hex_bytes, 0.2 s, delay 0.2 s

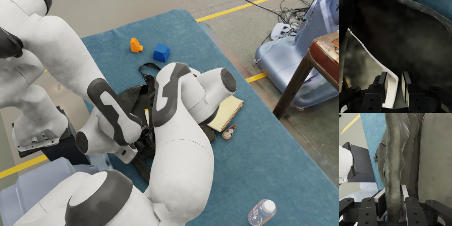R -38 830 562, -59 77 26, 81 58 12, 13. L -81 1012 539, 58 70 43, -57 72 -40, 19. Camera 1048, 0 84 54, 100 0 0

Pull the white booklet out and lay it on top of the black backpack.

8018037F8800800800FF6800800800800800800C75
